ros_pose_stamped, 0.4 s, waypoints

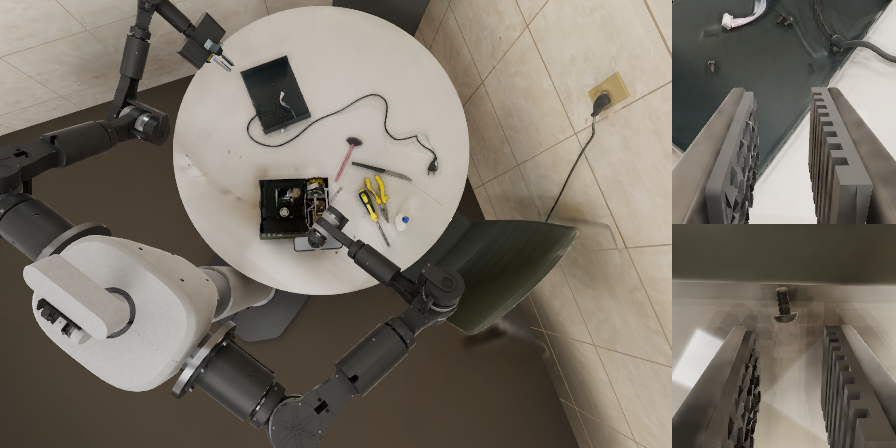R 335 -200 17, -1 0 -100, 64 -77 0, 18. L 629 368 139, 5 -71 -71, -100 -7 -1, 15. Camera 298 -293 1338, 10 7 -99, 58 -81 0
right_pose: {position: {x: 0.3349, y: -0.1996, z: 0.0172}, orientation: {x: -0.940, y: -0.340, z: 0.004, w: 0.001}}
right_gripper: {position: 0.0178}
left_pose: {position: {x: 0.6294, y: 0.3679, z: 0.1386}, orientation: {x: 0.675, y: -0.631, z: 0.282, w: 0.259}}
left_gripper: {position: 0.0149}

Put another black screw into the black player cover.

right_pose: {position: {x: 0.3429, y: -0.1924, z: 0.0147}, orientation: {x: -0.939, y: -0.343, z: 0.003, w: 0.004}}
right_gripper: {position: 0.0177}
left_pose: {position: {x: 0.6295, y: 0.3679, z: 0.1386}, orientation: {x: 0.675, y: -0.631, z: 0.282, w: 0.258}}
left_gripper: {position: 0.0148}
